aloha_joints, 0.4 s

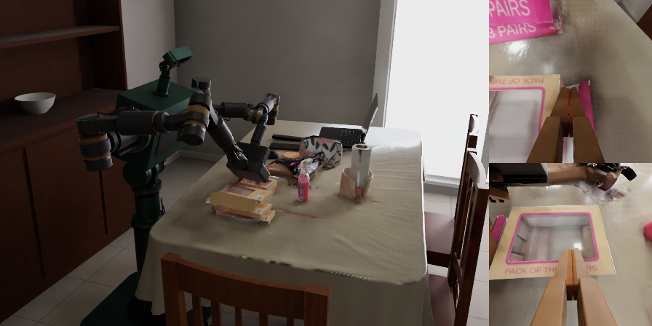R joints 24 93 132 87 -37 -4 -38, 380 90 62, 15 70 -70, 98 -20 0, 0. L joints -9 51 2 -125 -94 44 19, 297 121 51, -12 -69 -71, -98 17 0, 0. Camera 961 -1679 819, -32 88 -34, 94 34 0
[-0.160, 0.894, 0.040, -2.180, -1.643, 0.774, 0.331, 0.00, 0.410, 1.622, 2.307, 1.516, -0.647, -0.061, -0.667, 0.00]

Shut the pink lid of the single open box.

[-0.172, 0.876, 0.032, -2.195, -1.661, 0.782, 0.332, 0.00, 0.410, 1.622, 2.307, 1.515, -0.647, -0.061, -0.667, 0.00]
